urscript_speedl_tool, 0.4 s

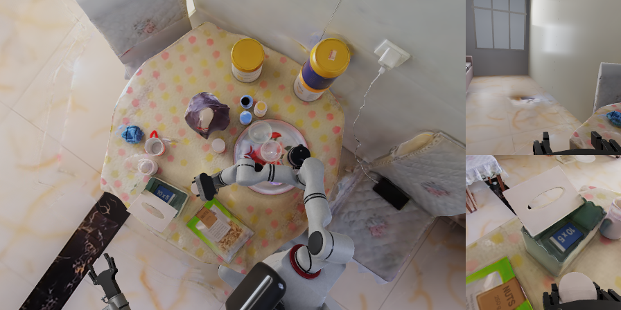R -152 1442 -11, -57 80 -19, -32 0 95, 50. L -491 1321 -276, -54 28 79, 82 -5 58, 63. Camera 1534, -1 100 8, 100 1 0

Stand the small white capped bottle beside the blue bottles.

speedl(in_tool([0.005, 0.002, -0.017, 0.00, 0.00, 0.00]), a=5) # right
rq_move(225) # right
speedl(in_tool([0.000, 0.000, 0.000, 0.00, 0.00, 0.00]), a=5) # left
rq_move(0) # left
